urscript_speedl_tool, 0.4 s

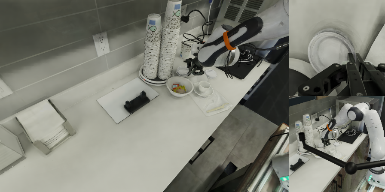R 304 584 721, -21 94 25, 58 33 -75, 8. Camera 620, 2 75 67, 100 -3 0

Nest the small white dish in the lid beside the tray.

speedl(in_tool([0.001, -0.001, 0.001, 0.00, 0.01, 0.01]), a=5)
rq_move(181)
